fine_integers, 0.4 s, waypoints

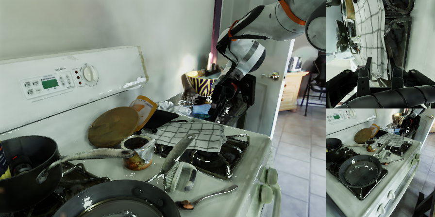R 568 -171 68, 6 87 -49, -2 -49 -87, 33. Camera 350 533 373, 47 -80 -36, -86 -51 0
56769,-17141,6822,-20811,552,-473,3334

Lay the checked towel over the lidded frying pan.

57446,-13383,4811,-20598,608,-293,3399
